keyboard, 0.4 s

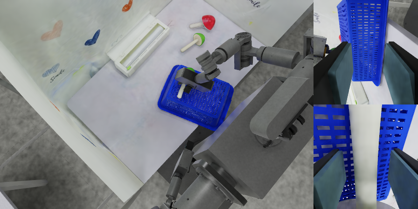R 135 1105 410, -28 94 22, -89 -33 30, 38. L 146 1104 110, 37 42 83, -16 91 -39, 28. Camera 1234, 0 96 27, 100 0 0

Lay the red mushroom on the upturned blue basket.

R> d11 r36 s4 i1 q1
